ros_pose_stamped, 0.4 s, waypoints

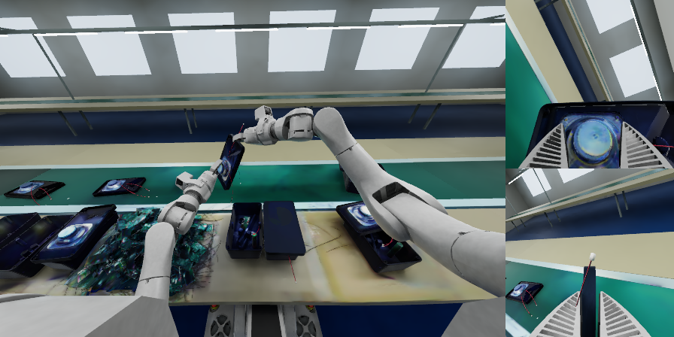R 543 109 365, 65 63 -42, 52 -78 -36, 20. L 505 208 236, 98 -16 -14, 7 -38 92, 68. Base. Camera -116 28 654, 83 2 -56, 1 -100 -2
right_pose: {position: {x: 0.5428, y: 0.1086, z: 0.3652}, orientation: {x: -0.828, y: -0.148, z: -0.449, w: 0.300}}
right_gripper: {position: 0.0203}
left_pose: {position: {x: 0.5047, y: 0.2080, z: 0.2357}, orientation: {x: 0.655, y: 0.374, z: 0.511, w: 0.412}}
left_gripper: {position: 0.0685}
base: {forward: 0.0000, left: 0.0000, turn_left: 0.000}

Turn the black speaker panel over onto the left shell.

right_gripper: {position: 0.0000}
left_pose: {position: {x: 0.5016, y: 0.2071, z: 0.2387}, orientation: {x: 0.655, y: 0.372, z: 0.512, w: 0.413}}
left_gripper: {position: 0.0741}
